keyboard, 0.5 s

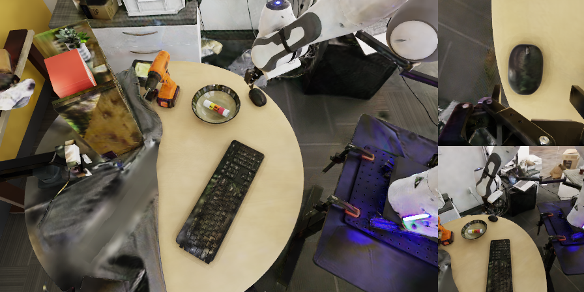R 168 816 702, 0 100 0, -89 0 -46, 85. Camera 915, 0 89 46, 100 0 0

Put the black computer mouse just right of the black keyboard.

> f36 w1
